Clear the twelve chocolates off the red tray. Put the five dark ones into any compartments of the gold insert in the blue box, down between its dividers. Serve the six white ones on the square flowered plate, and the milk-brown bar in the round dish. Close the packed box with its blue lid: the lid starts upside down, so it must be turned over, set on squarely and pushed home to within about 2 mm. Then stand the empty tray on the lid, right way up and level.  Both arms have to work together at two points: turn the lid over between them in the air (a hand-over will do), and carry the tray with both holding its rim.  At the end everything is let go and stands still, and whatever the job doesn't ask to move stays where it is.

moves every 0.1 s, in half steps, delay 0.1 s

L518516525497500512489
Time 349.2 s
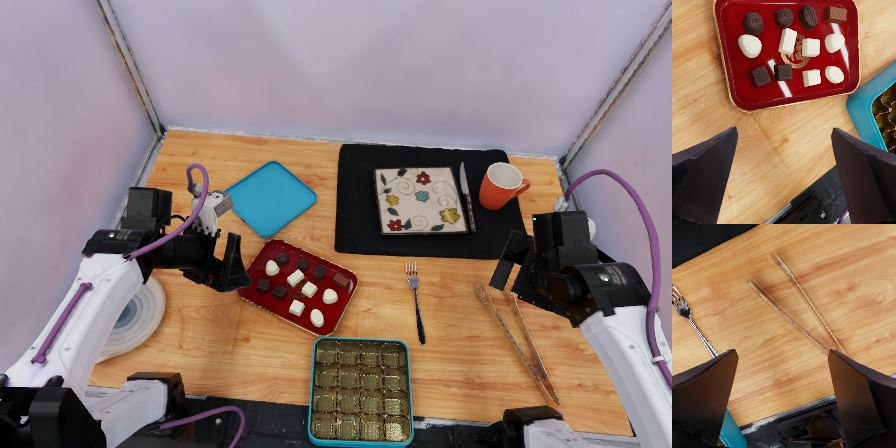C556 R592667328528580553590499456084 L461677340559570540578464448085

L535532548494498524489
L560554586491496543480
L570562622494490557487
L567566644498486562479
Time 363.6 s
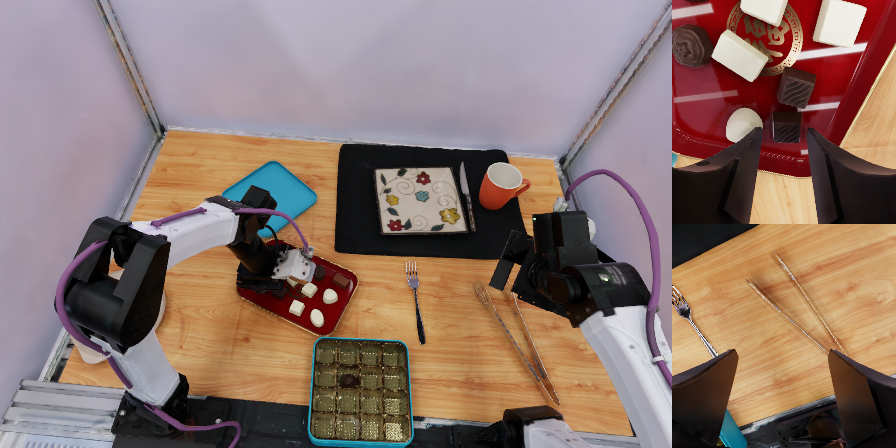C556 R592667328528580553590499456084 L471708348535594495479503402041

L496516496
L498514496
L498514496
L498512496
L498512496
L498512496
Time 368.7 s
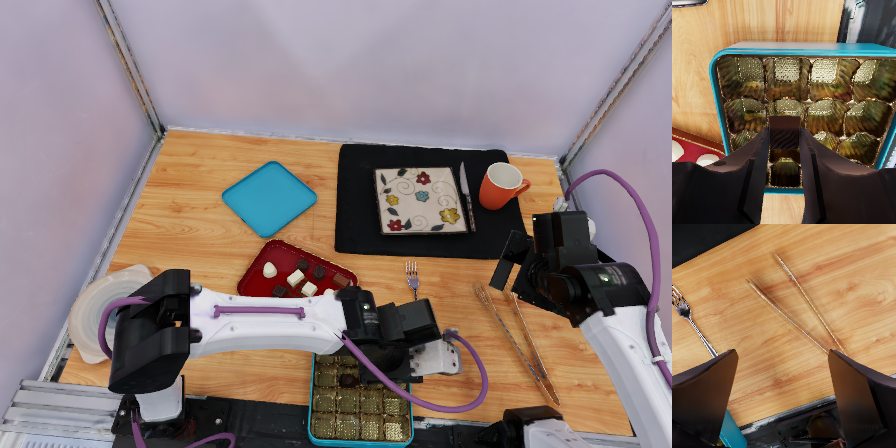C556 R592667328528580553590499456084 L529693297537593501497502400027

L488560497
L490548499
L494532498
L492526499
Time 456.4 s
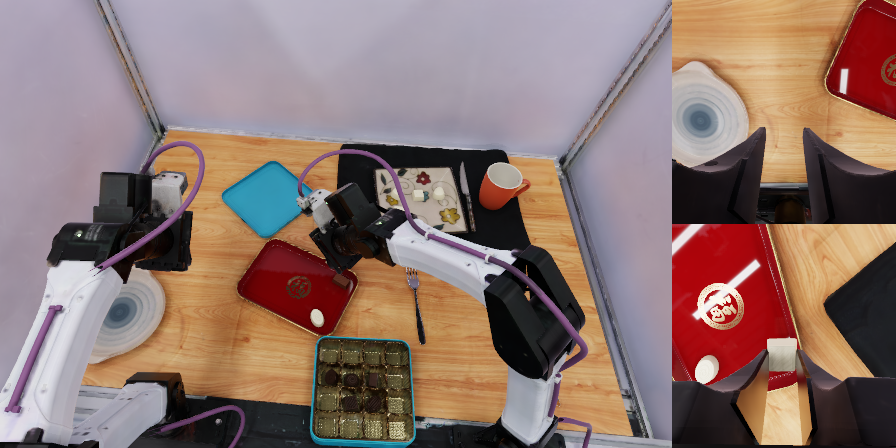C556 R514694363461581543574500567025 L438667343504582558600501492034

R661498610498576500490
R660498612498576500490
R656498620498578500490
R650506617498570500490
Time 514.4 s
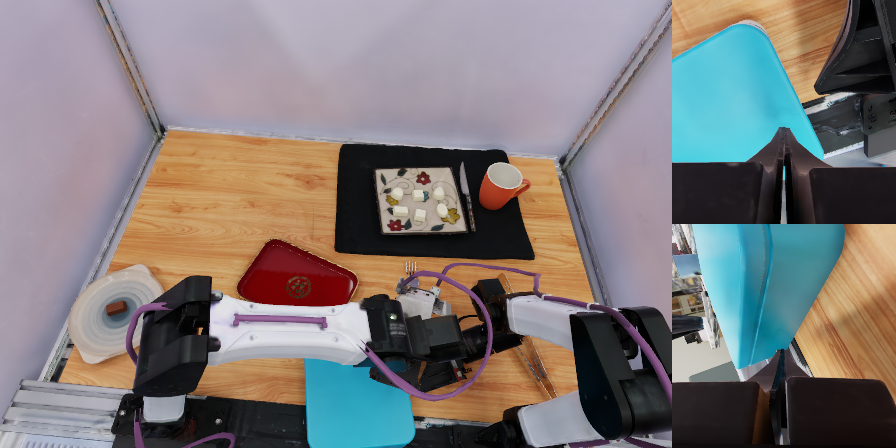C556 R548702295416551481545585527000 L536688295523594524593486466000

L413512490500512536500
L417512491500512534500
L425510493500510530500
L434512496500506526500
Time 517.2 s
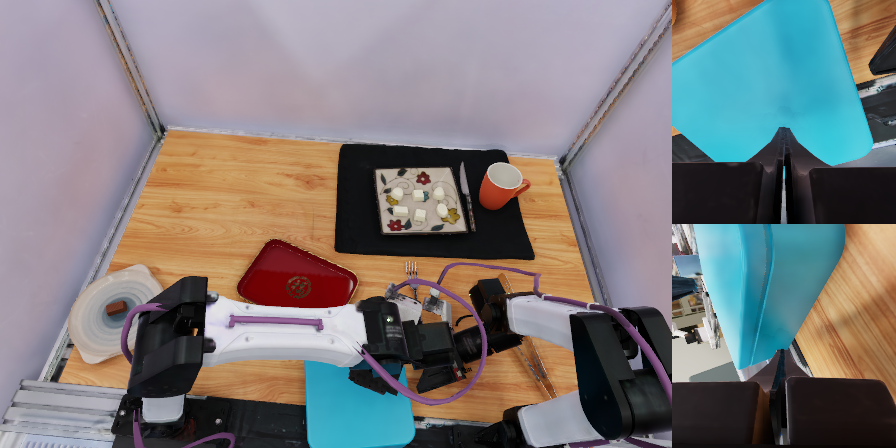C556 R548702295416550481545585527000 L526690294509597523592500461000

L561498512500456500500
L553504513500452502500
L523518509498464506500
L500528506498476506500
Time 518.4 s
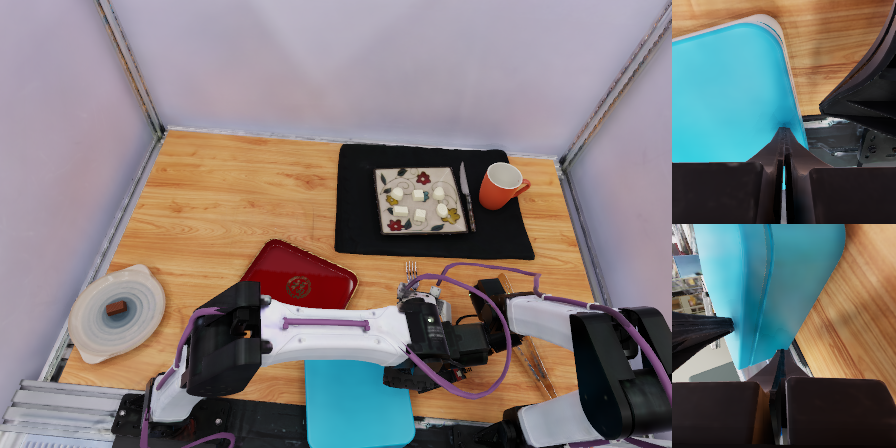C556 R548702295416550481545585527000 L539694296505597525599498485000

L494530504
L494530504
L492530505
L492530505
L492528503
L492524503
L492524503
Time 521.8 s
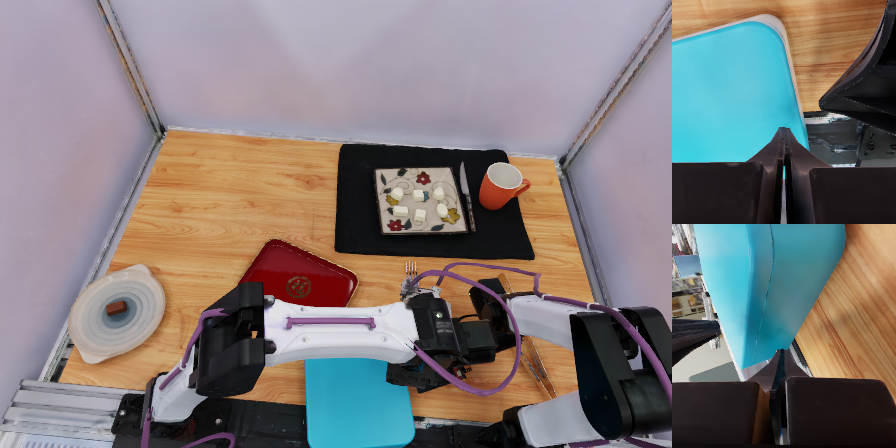C556 R548702295416550481545585527000 L539691296502597525599502485000

L504490500
L504494500
hold
L502504500
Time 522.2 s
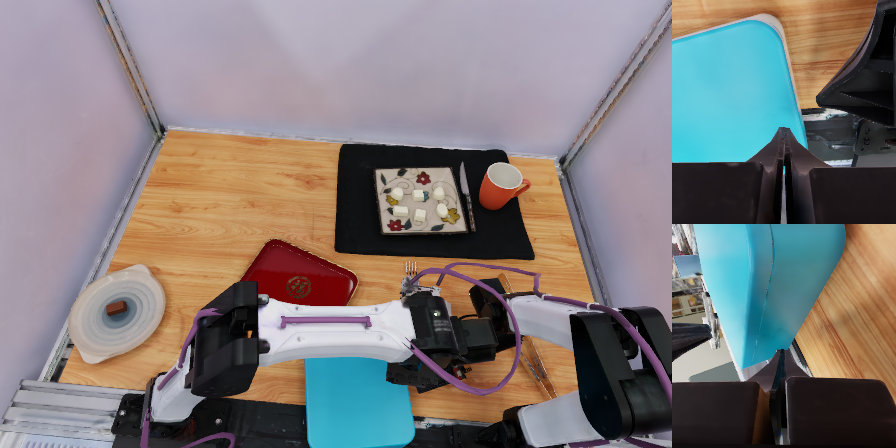C556 R548702295416550481545585527000 L539689296503597526599500485000

L502504500
L502504500
L502504500
L502504500
L502504500
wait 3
L473488522496502502500
L449472545492504503500
R510462505498496500500 L409468580488510501514
R521424511498490498500 L381468606486514497508
R492396535490498473500 L367484615488520493508
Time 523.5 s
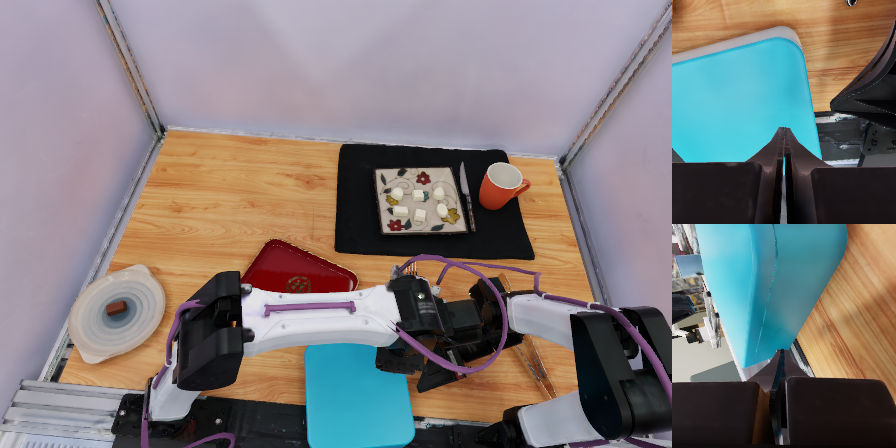C556 R548698297416550481544585527000 L529685305503597523599500485011

R465388542479508447500 L373498610489526489500
R433412550471526422500 L382512604489532485505
R420440565464546404500 L388520603489534485505
R426492589469572398500 L389520607491536483510
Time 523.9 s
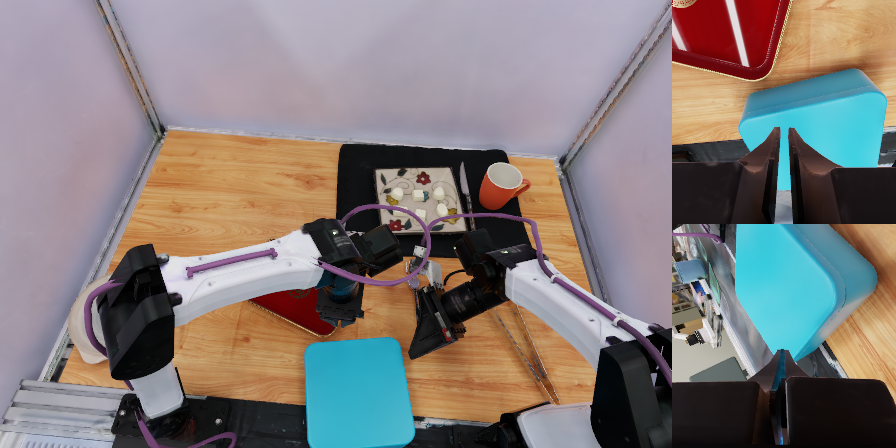C556 R537680307428567480562574527000 L507684324508598519598495482012

R433528609481590397500 L391518607493538480507
R440552622500604408514 L391516605493540480511
R439556636519612421512 L388516603493540480507
R441566640536612438529 L388516601493542480505
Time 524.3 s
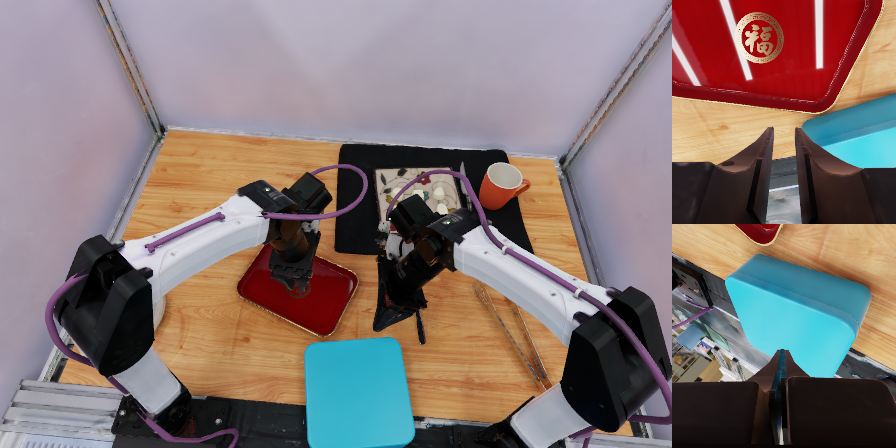C556 R524682320459591492591541494012 L487685343516598515596488476024

R443576642547610451518 L388520601491542481500
R465590614542584467513 L402538597491540481506
R484592591537560480500 L412552588491538481506
R499568570529538490500 L447574550491534483505
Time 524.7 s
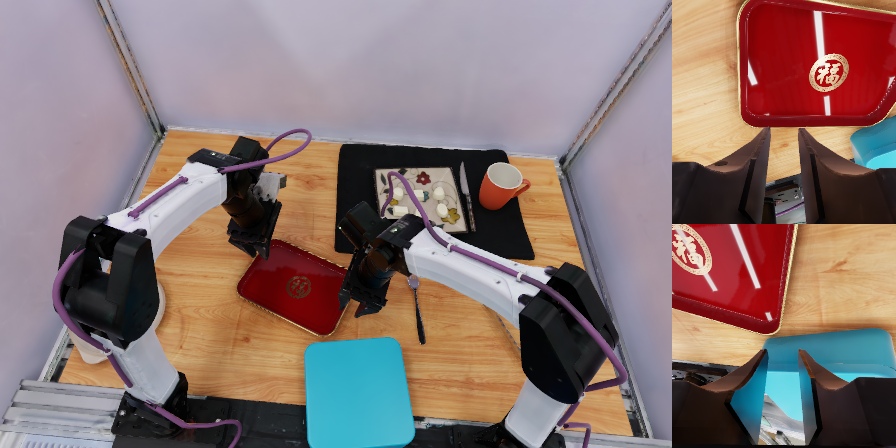C556 R514695331479597515590525464029 L467689360522597511593483467030

R507552548524524492500 L478586526493528484500
R508528538520516495500 L505572508497522486500
R510516531518512495500 L514558501499516486500
R512512525514510493500 L512538499499510488500
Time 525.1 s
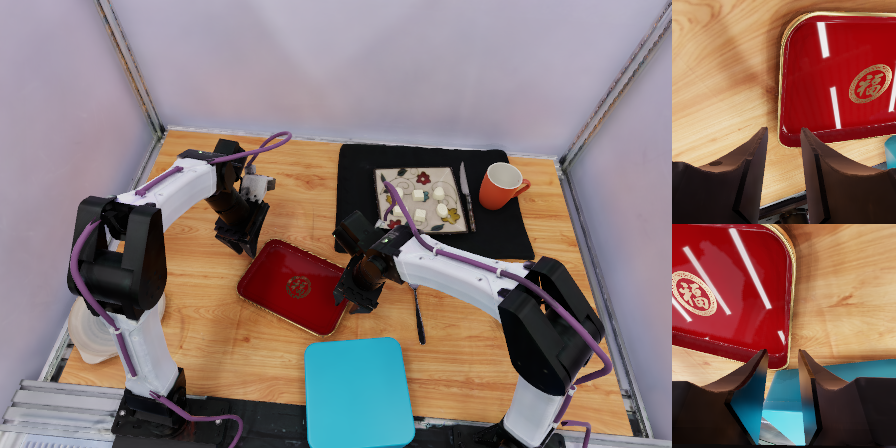C556 R514700335481596521587527458029 L463698363525597507590480461030

R513512521514508493500 L512528499497508490500
R515512519511508491500 L510522497495506490500
R515512519511506491500 L510522493493506490500
R515510517509506491500 L509522491493506490500
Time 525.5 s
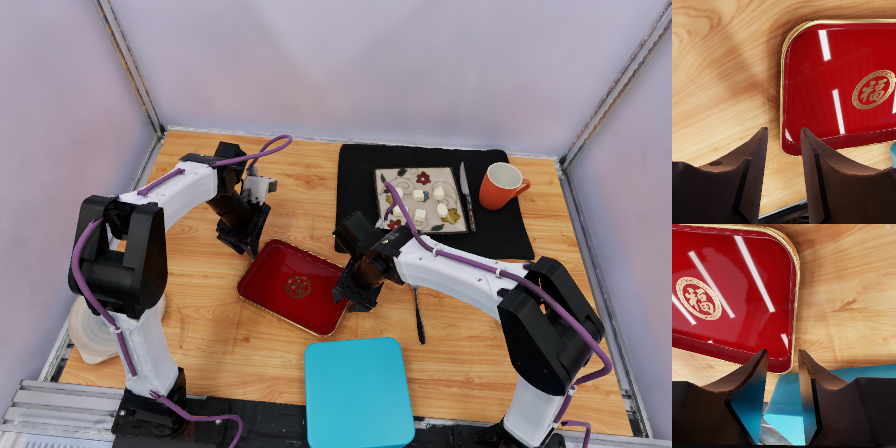C556 R514701336482595524586527457029 L463699364526596509589480459030

R511508513508504493500 L509522491493506490500
R509506507506502496500 L507520491493506492500
R504502504 L505512492496504494500
L504504496
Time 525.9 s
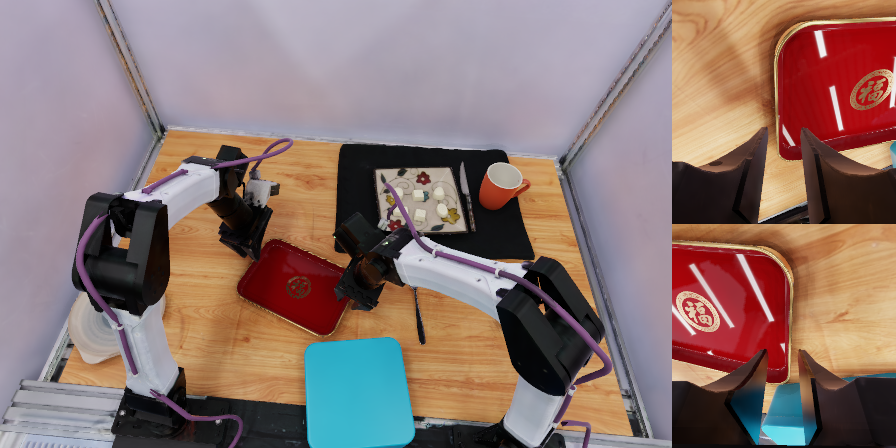C556 R515702338485595527586526457029 L464702363529595505587476457030

hold
hold
L496496500
L496498500
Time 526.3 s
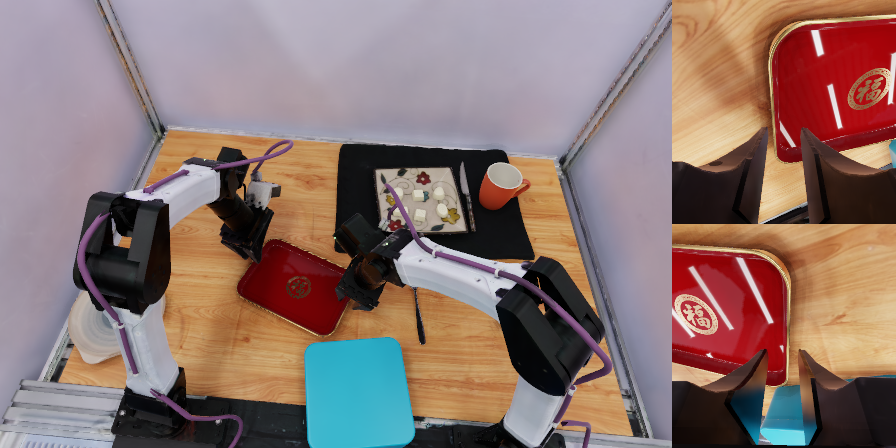C556 R516702338485595528586526457029 L465702363531595505587474457030

L496498500
L496498500
L496496502
L498496500
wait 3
R496510500 L498510502
R492524501 L498522504
R492534501 L498532504
R494544498 L498538504
R498544496 L498540506
R500538496 L498540504
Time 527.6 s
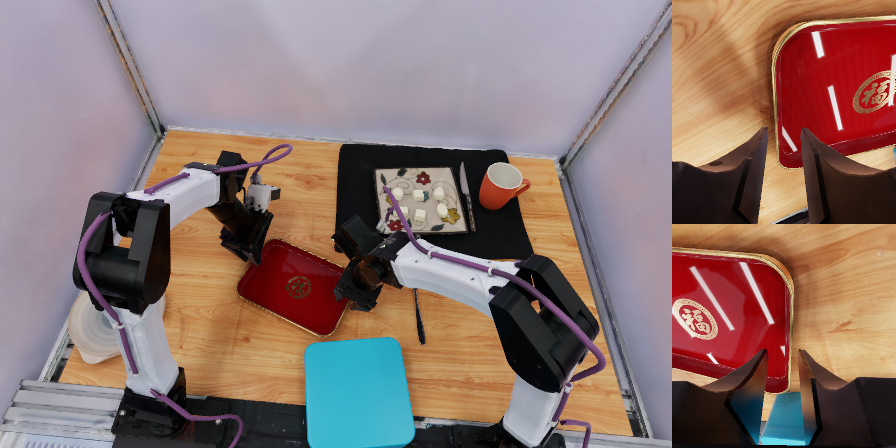C556 R515706338485595528586526457029 L465705363531595506587475457030

R498528498498500500494 L498532506498500502494
R498520498498500500494 L498526504498500502494
R500518496498500500495 L498520504498500502495
R500514494 L498518502
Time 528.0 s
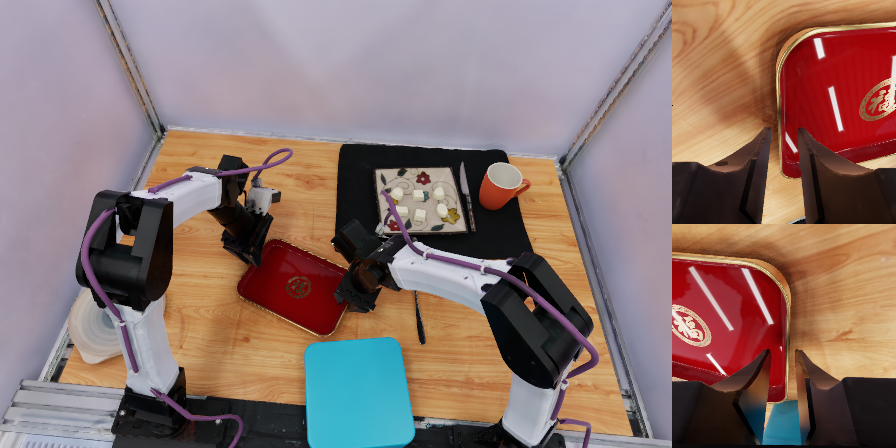C556 R515707338485595528586526457024 L465707363531595506586475457025

R500514494 L498516500
R502514494 L496516498
R502514494 L496514498
R502512494 L498510500
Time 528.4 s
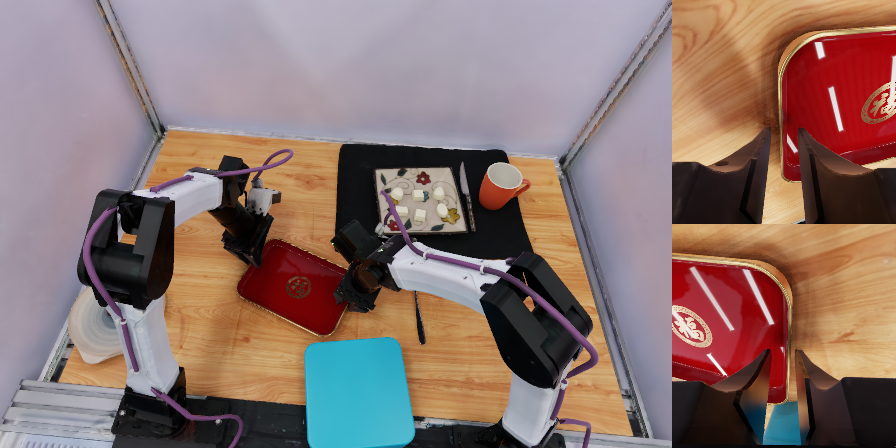C556 R514708339485595528586527457024 L465709363531595505587475457025

R502510494 L498504500
R500504496
hold
hold
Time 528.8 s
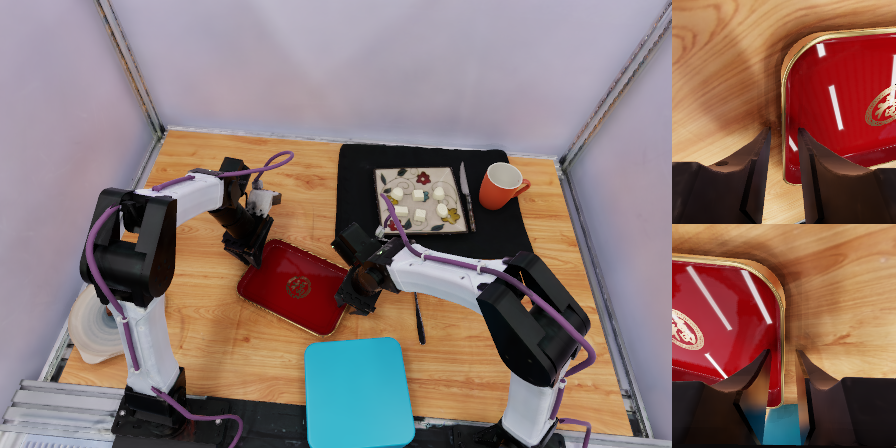C556 R515709338485595527587526457024 L464709363530595505587475457025

hold
R500498500500502500476 L500498500500500500476
R500498500500502500476 L500498500500500500476
R500498500500500500485 L500500500500500500485
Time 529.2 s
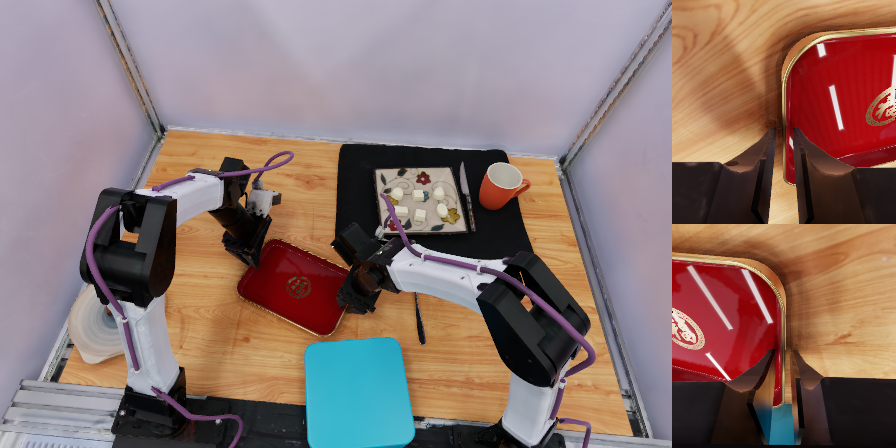C556 R515709338485595527586526457003 L464709363529595505587476457003

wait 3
R500470500 L502468498
R500440500 L502440498
R500408500 L502408498
R502380502 L502378502
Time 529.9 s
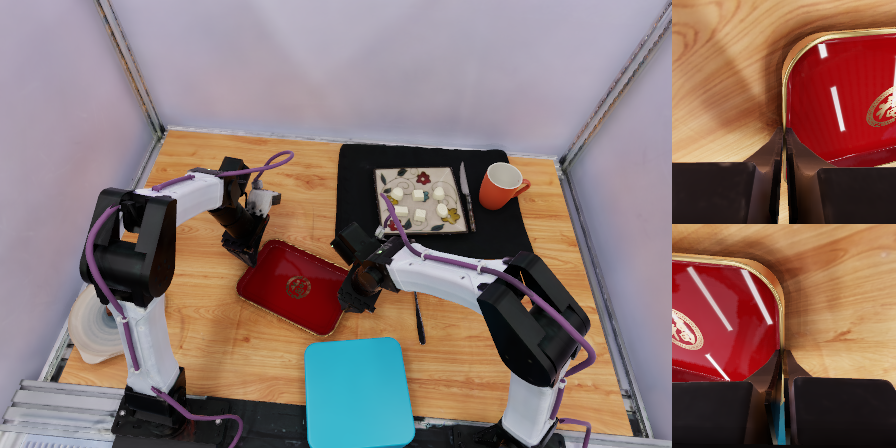C556 R514707337486596525586525456003 L464707363529596504587475457003

R504364500 L504360498
R508360495 L505356492
R528386474502490500497 L517384453502490498498
R545410451502484500497 L527408418500482498498
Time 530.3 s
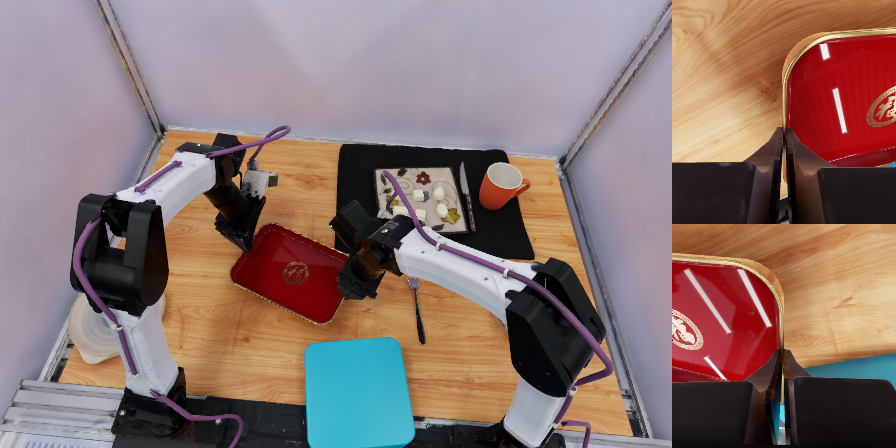C556 R514690338485595527586526456003 L464690364529596506587476457003

R562442430502476500497 L541442383498474498498
R571464417500470500497 L547464365496470498498
R571480419502468500497 L551484360496468498498
R567490425502468500497 L549492367498466498498
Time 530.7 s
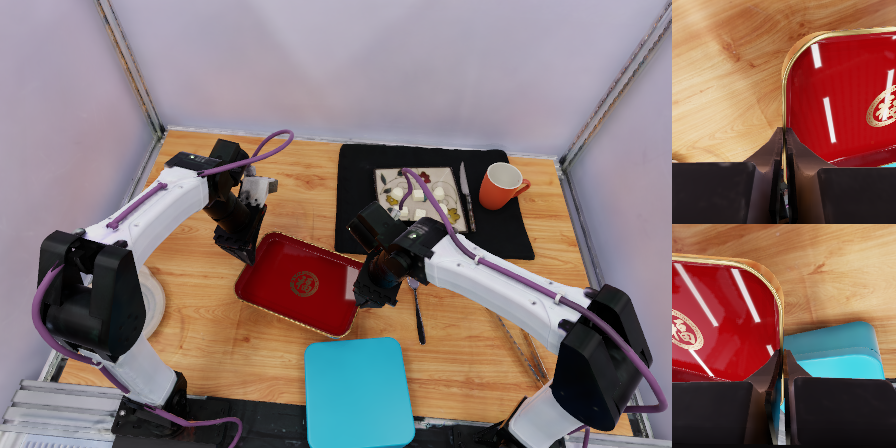C556 R523684326482595523591526466003 L470684345529595509591476467003

R566490430506466500497 L552492370500464498498
R564490434506468500497 L552492372500464498498
R562492434506468500497 L552492372500464498498
R560494434506468500497 L552496372498464496498
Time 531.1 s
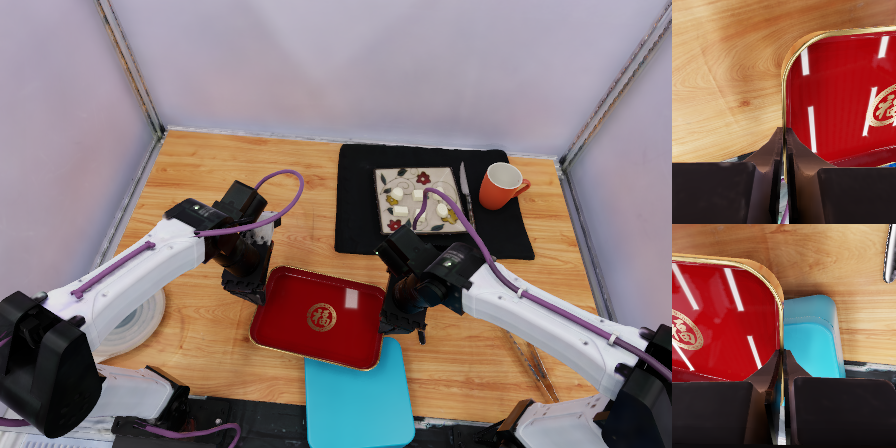C556 R533684314478596520595526480003 L477684325527595513595476481003

R558496434506466500497 L554498370498464496498
R556496434506468500497 L554498370496462496498
R554498436506468500497 L554500370496462498498
R550500437506468502497 L552502372494462498498
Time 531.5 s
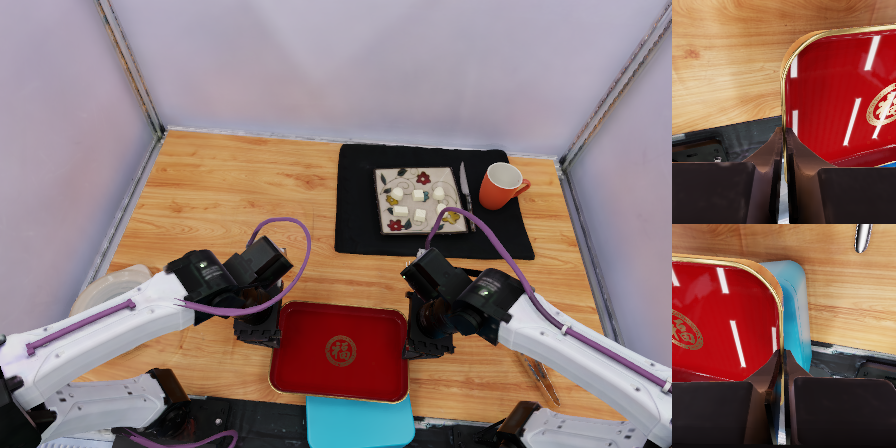C556 R542684302476596517597526494003 L485684305526595518597475493003

R537512455506474502497 L540514401494466498498
R522524473506480502497 L528526432494472496498
R508520493506488502497 L512524467496480498498
R500510506508492501497 L507516488496486498498
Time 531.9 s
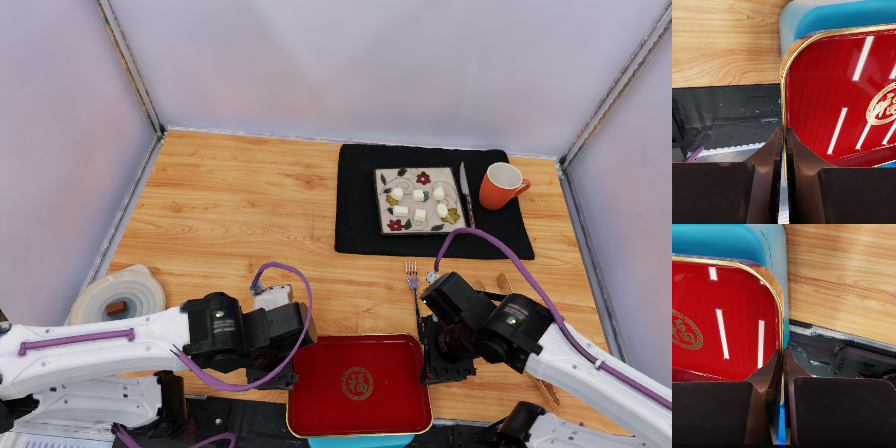C556 R547687294474596513597526503003 L490687292524595518597475504003

R499500512510494501497 L504502498500490498498
R499496514510496501497 L504500500500492498498
R499496514510496501497 L504500500500494498498
R499496512508496501497 L504498500
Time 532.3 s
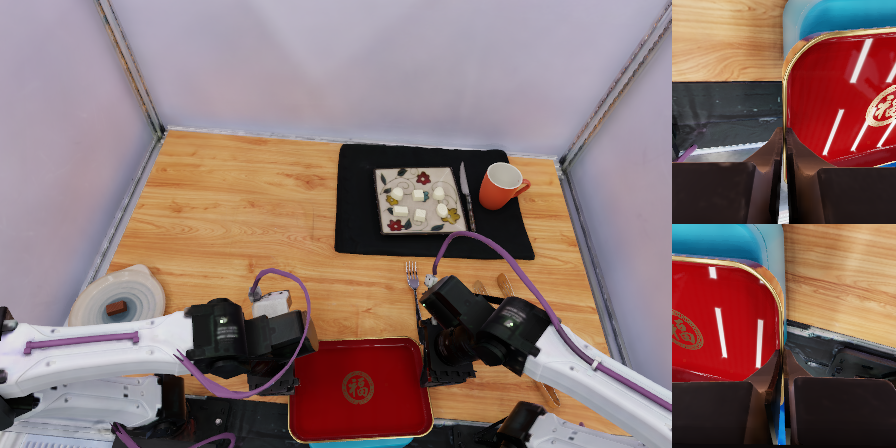C556 R547688294474596513597526504003 L490688291523596518597475506003

R499496512508496501497 L504498502
R499496510506498502497
R499498508
R498498504
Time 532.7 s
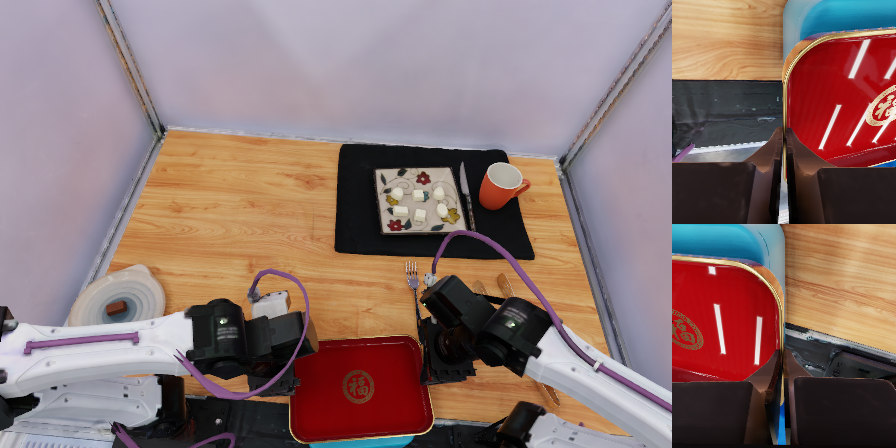C556 R547687295474595515596526507003 L490688291523596518596475508003

hold
hold
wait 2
R498510500 L502510502
R498522500 L502520502
